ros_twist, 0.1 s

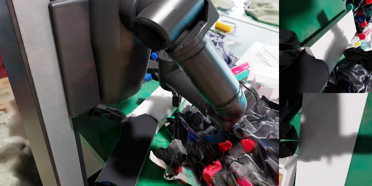R 335 -33 37, 21 6 -98, 89 41 22, 0. L 140 77 21, 75 -35 -56, -40 -92 3, 2. Camera -402 -561 716, 57 59 -57, 72 -70 0

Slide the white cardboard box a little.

right_twist: {linear: {x: -0.006, y: 0.024, z: 0.003}, angular: {x: -0.02, y: 0.01, z: 0.20}}
right_gripper: {position: 0.000}
left_twist: {linear: {x: 0.000, y: 0.000, z: 0.000}, angular: {x: 0.00, y: 0.00, z: 0.00}}
left_gripper: {position: 0.000}
